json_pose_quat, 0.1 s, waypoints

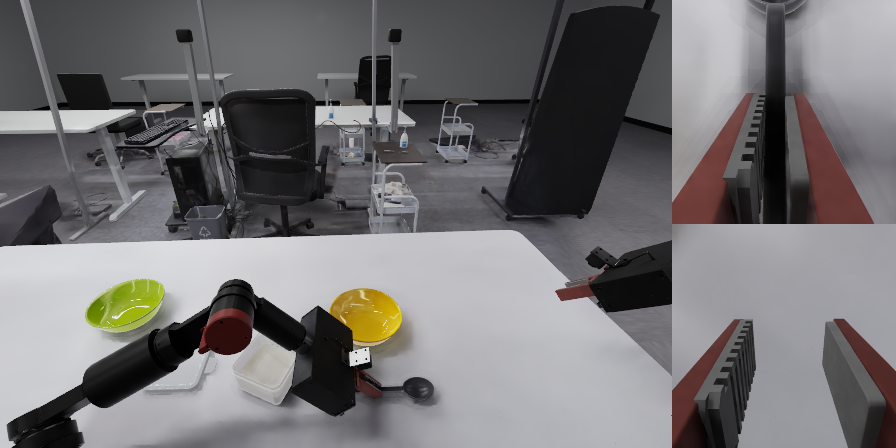R 521 -401 165, 54 37 -76, 57 -82 0, 26. L 436 -60 16, -1 -71 -71, -100 1 1, 6. Base. Camera 100 2 541, 86 0 -50, 0 -100 0
{"right": {"position": [0.521, -0.401, 0.165], "rotation": [0.103, -0.894, -0.282, -0.334], "gripper": 0.026}, "left": {"position": [0.436, -0.060, 0.016], "rotation": [0.273, 0.652, -0.655, 0.267], "gripper": 0.006}, "base": [0.000, 0.000, 0.000]}

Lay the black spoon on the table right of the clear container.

{"right": {"rotation": [0.104, -0.895, -0.275, -0.336]}, "left": {"rotation": [0.273, 0.653, -0.655, 0.266], "gripper": 0.025}, "base": [-0.001, 0.001, 0.000]}
